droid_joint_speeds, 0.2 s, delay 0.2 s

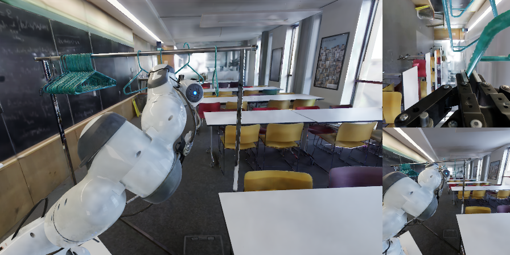R joints -76 52 112 -113 29 171 16, 667 194 674, 58 82 -3, 3 1 100, 9. Camera -49 -525 772, 71 64 -31, 66 -75 -3

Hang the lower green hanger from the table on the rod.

[0.01, 0.00, 0.00, 0.01, 0.00, -0.01, 0.00, 1.00]
